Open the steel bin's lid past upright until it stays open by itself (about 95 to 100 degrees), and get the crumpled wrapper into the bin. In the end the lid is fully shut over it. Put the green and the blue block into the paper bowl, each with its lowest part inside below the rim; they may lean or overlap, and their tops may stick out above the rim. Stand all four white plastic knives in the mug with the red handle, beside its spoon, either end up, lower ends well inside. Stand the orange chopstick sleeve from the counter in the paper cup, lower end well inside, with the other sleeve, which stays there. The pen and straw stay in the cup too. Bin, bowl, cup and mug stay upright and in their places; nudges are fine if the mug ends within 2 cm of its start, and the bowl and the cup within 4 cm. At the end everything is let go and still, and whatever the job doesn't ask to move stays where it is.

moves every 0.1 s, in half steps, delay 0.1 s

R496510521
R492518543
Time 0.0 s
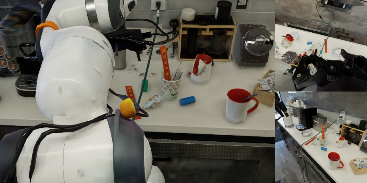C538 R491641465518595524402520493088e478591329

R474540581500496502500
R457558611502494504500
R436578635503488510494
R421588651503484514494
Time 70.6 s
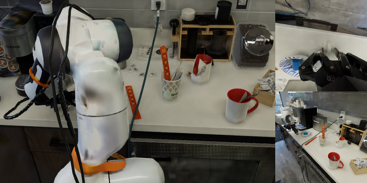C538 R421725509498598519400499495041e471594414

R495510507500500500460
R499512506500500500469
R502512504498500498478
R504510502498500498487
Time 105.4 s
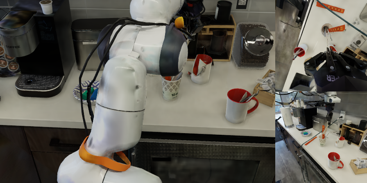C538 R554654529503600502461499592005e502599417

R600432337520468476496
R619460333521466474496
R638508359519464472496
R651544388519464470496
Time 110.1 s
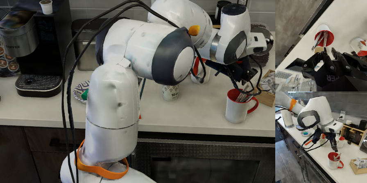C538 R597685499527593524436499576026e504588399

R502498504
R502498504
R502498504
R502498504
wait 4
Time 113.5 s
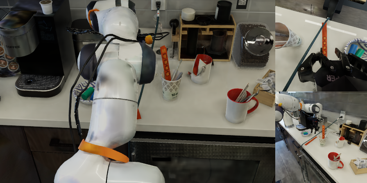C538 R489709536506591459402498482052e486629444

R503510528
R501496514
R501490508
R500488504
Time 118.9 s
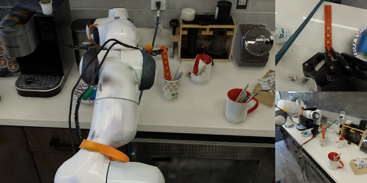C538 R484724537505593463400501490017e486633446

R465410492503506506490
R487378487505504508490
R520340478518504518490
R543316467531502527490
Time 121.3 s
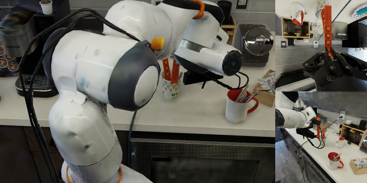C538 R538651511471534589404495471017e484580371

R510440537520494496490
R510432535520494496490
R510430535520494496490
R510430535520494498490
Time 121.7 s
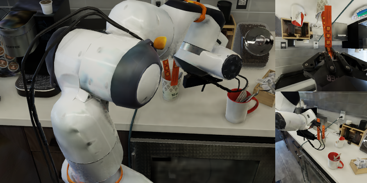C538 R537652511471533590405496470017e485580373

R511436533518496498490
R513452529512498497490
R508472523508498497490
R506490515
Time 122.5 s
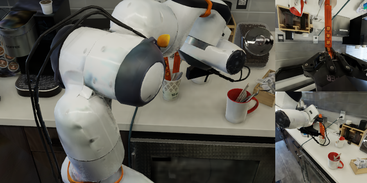C538 R539644516469527591405499468017e487580374

R498498496
R498498496
R498498496
R498498496
R498498496
R498498496
R498498496
R496514498
R492530499498502500490
R490548501
R490564501
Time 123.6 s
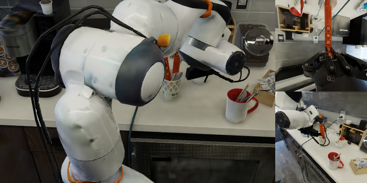C538 R539645516469526592405499468017e487580375

R492574505
R497576506
R499576508
R499574508
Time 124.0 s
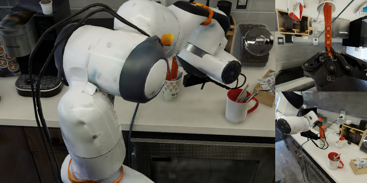C538 R538654516470526592405499469017e489581378

R499572508
R497572506
R497570506
R497570506
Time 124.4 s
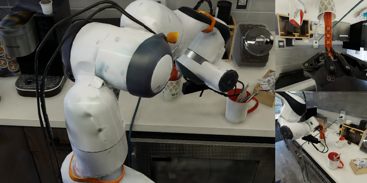C538 R538662517470527592405499469017e491581382

R497564506
R497558506
R496552504
R496544504
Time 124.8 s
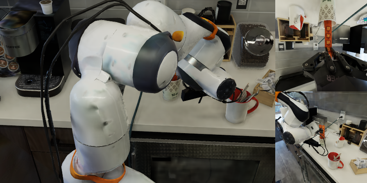C538 R538670518470527592405499469017e494582386

R496534502
R496524502
R498516502498498500527
R498512502498498500527
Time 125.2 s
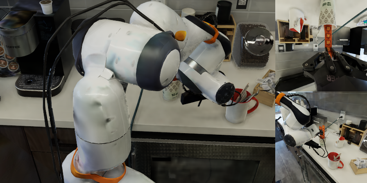C538 R537672518470527592405499469017e495583388

R498512502498498500527
R498512502498498500518
R498510502498498500509
R498506502
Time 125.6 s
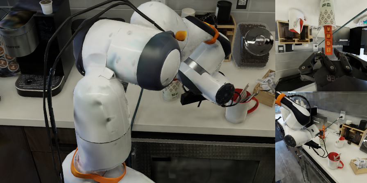C538 R537674518470527591405499469045e495583388

hold
hold
hold
hold
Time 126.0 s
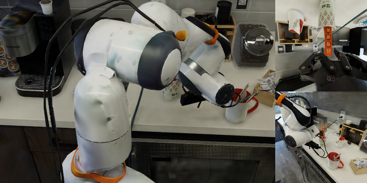C538 R537674519470527591405499469045e495583388

hold
hold
hold
hold
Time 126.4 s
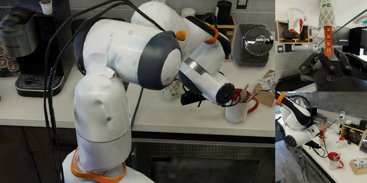C538 R537674519469528591405499468045e495583388

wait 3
R505486489
R508470477
R516440458500502500508
R522410439500502502508
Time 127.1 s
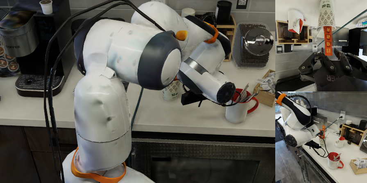C538 R537673518468529590406499467047e494583386

R523392429502504502518
R518386424502504502513
R505408429502504504515
R495432436502502504506
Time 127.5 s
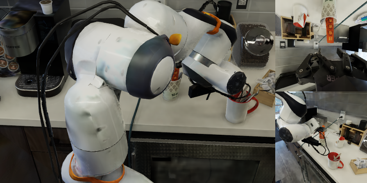C538 R543658512470529591405501468066e491581379

R491462451
R488482463
R489494471
R491498475
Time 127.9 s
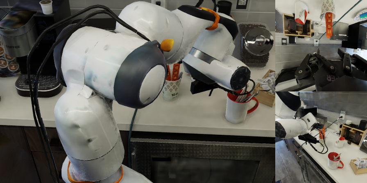C538 R542654509470528591405501468071e488580374

R492496477
R494494477
R494494479
R494494485
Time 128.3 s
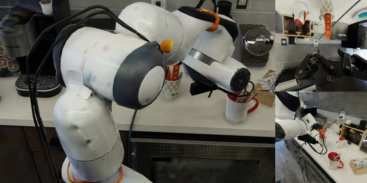C538 R542654507470528591405500468071e487580373

R495494490
R498496496
hold
R502502504
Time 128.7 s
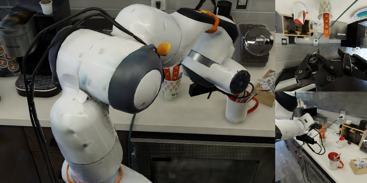C538 R541653505470527591405499469071e486580371

R502504504
R502504504
R502504504
R502504504
R502504504
R502504504
R502504504
R502504504
R502502504
R502500504
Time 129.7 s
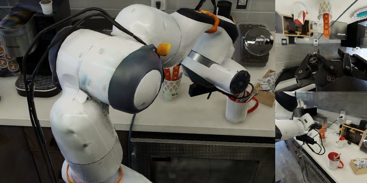C538 R541654505470527591405499469071e486580371

R502498504
R502498504
R502498504
R502498504
R502498504
R502498504
hold
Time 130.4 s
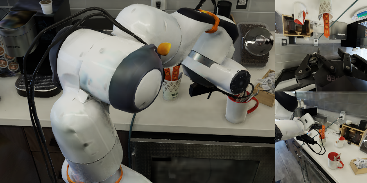C538 R541653505470527591405499469071e486580371

done
